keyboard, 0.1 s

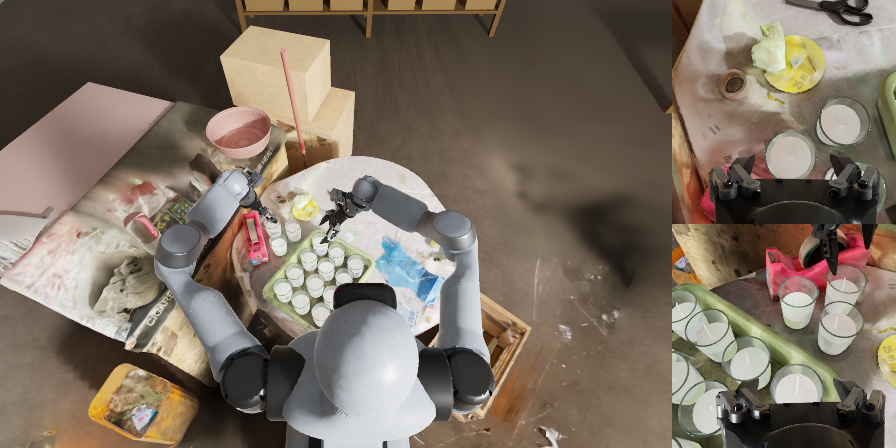R -66 1129 732, -56 83 -3, -4 0 100, 85. L -270 1133 818, 24 94 24, 72 0 -70, 84. Camera 1261, 0 82 57, 100 1 0

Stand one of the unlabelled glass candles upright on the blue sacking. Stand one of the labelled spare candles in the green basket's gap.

R> a2 f3 w1 x1 L> f3 w2
